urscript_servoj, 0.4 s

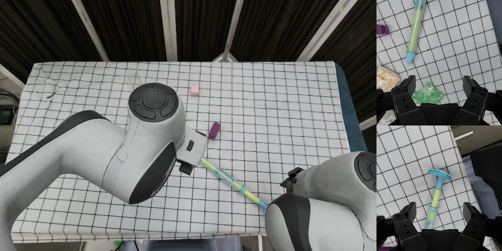R joints -6 -35 1 -167 2 130 58, 301 -275 187, -4 3 -100, -94 34 5, 68. L joints -12 -15 -16 -144 -5 129 40, 387 45 232, 0 0 -100, -94 33 0, 68. Camera 244 -8 831, 37 1 -93, 6 -100 1
servoj([-0.1126, -0.6036, 0.0146, -2.9225, 0.0375, 2.2728, 1.0055]) # right
rq_move(50) # right
servoj([-0.2149, -0.2686, -0.2723, -2.5111, -0.0851, 2.2537, 0.6991]) # left
rq_move(50) # left

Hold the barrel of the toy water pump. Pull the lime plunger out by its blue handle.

servoj([-0.1399, -0.4608, 0.0381, -2.9938, 0.0613, 2.4908, 1.1154]) # right
rq_move(81) # right
servoj([-0.2633, 0.0393, -0.3605, -2.3593, 0.0255, 2.3986, 0.6248]) # left
rq_move(80) # left
